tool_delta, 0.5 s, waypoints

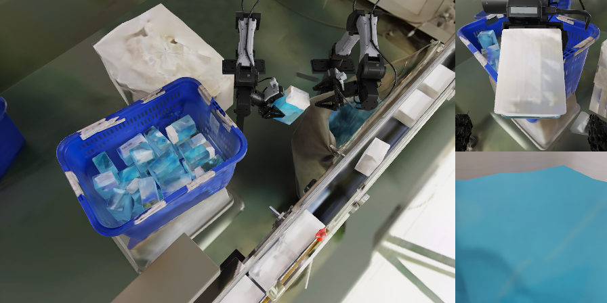R 217 1186 796, 89 45 -12, -5 -17 -98, 67. L 342 1108 802, -94 33 -1, 5 17 98, 84. Camera 1303, 0 89 46, 100 0 0

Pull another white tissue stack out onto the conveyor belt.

R500500500500499502459 L503502533501499499501
